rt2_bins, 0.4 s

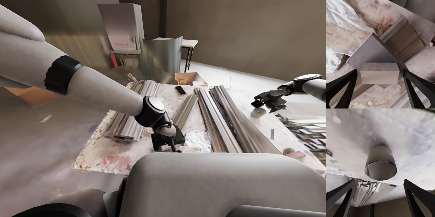R 496 -608 85, 10 -32 -94, 96 27 1, 85. L 237 42 95, 0 0 -100, -28 96 0, 81. Base. Camera 64 61 510, 70 0 -72, 1 -100 0

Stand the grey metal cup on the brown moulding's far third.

0 128 128 128 128 128 128 12 130 128 139 126 127 126 22 128 128 128
